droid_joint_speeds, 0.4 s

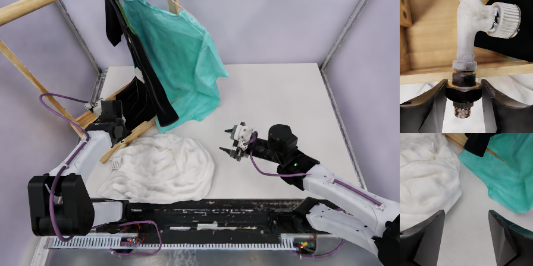R joints 38 58 29 15 -26 -28, 232 -46 199, 41 89 -21, 88 -33 35, 56. L joints 1 76 46 -25 -24 -31, 308 362 103, 51 41 -75, 64 -77 1, 40. Camera -110 13 856, 49 3 -87, 1 -100 -3

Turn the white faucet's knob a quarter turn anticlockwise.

[0.00, 0.00, 0.00, 0.00, 0.00, 0.00, 0.34, 0.03, 0.10, 0.03, 0.05, -0.06, -0.02, 1.00]
